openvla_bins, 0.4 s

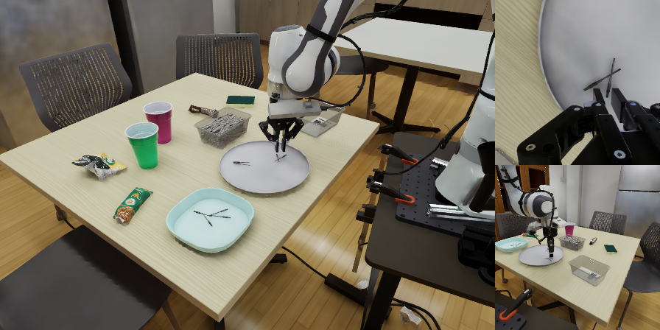R 98 -54 1024, 1 82 57, -98 11 -15, 16. Camera 583, -1 -82 -58

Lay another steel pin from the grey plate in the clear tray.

128 128 127 128 128 128 46
